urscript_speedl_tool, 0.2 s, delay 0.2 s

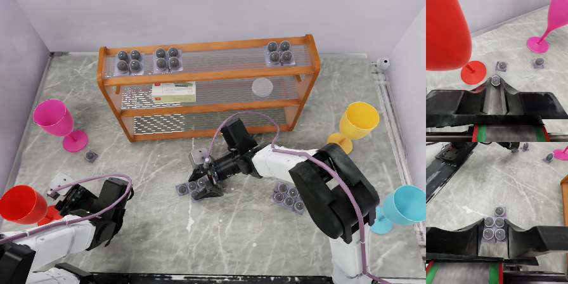R -56 825 269, -88 35 -33, -34 2 94, 50. L -379 819 232, -82 33 47, 50 1 86, 23. Camera 852, -1 90 44, 100 1 0

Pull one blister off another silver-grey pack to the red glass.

speedl(in_tool([0.000, 0.000, 0.000, 0.01, 0.00, 0.01]), a=5) # right
rq_move(130) # right
speedl(in_tool([-0.007, 0.002, -0.002, 0.00, -0.01, 0.02]), a=5) # left
rq_move(155) # left
